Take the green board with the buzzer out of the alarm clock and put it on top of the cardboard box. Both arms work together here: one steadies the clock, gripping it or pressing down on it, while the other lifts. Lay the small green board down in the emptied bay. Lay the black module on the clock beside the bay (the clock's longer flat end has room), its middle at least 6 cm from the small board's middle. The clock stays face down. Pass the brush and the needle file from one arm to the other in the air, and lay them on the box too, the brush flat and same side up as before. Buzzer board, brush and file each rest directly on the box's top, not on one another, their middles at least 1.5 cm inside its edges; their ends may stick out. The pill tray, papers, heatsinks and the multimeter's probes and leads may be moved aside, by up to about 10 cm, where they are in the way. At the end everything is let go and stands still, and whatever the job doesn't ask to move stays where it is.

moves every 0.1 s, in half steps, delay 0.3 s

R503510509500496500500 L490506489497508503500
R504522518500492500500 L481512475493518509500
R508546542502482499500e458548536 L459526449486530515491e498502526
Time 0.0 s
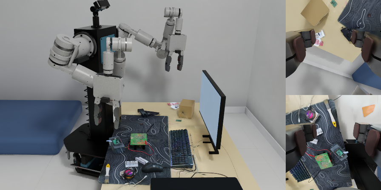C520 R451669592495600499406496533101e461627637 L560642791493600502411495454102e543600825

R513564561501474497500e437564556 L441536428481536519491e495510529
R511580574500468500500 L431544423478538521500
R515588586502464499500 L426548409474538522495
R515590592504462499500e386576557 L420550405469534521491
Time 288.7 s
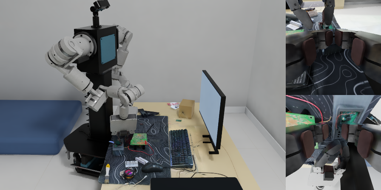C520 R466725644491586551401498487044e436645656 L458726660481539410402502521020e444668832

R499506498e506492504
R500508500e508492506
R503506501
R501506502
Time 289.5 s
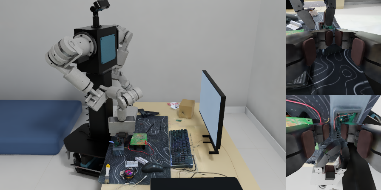C520 R465727644493584554400498491040e437645656 L458726660481539410402502521020e444668832

hold
R500502500502502499500
hold
R501502502502502499500
R501502502
hold
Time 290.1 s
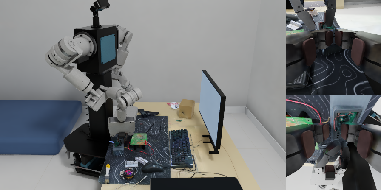C520 R465727644493584554400498491040e437645656 L458726660481539410402502521020e444668832

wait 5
R500500500
R500496500
R498496501
R500496500
hold
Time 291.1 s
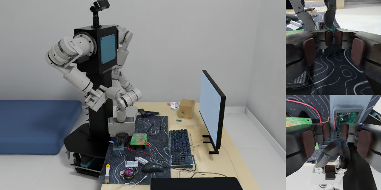C520 R465727645494583555400498492040e437645656 L458726660481539410402502521020e444668832

hold
R499498498
R499496496
R501496496
R501498496
R501498496
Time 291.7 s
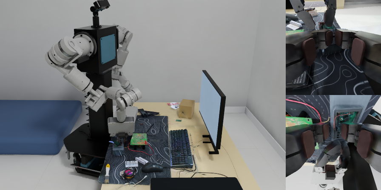C520 R465727645494583555400498492040e437645655 L458726660481539410402502521020e444668832

R501496496e511494494
R501498496e509494497
hold
hold
